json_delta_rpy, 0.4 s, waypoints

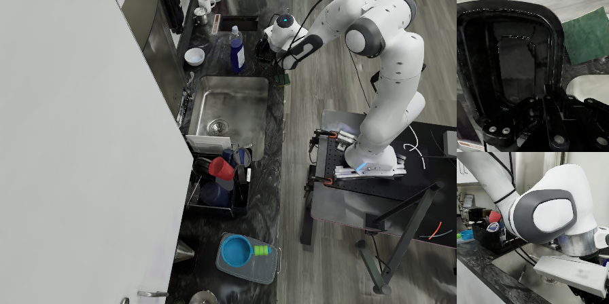R 482 -423 246, 14 -30 -94, 6 95 -29, 12. Camera 352 660 1324, 19 -42 -88, -97 -24 -10

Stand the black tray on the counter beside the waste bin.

{"arm": {"position": {"x": 32.7, "y": -103.0, "z": -16.5}, "rotation": {"roll": 0.8, "pitch": -0.6, "yaw": 8.6}, "grip": 0.00}}
